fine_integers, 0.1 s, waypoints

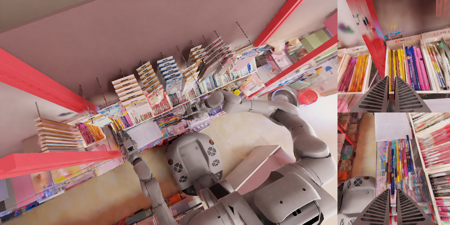R 401 13 283, 7 46 -88, 100 -7 4, 15. L 482 450 328, 89 23 -38, 14 -96 -25, 14. Camera 251 209 1310, 21 -10 -97, -41 -91 0
40071,1316,28312,-20281,-19157,-5454,1453,48160,45021,32767,-23990,219,-15473,1443

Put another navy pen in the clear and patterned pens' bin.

39914,1833,27105,-20382,-19003,-5429,1500,48140,45003,32781,-23977,147,-15458,1428
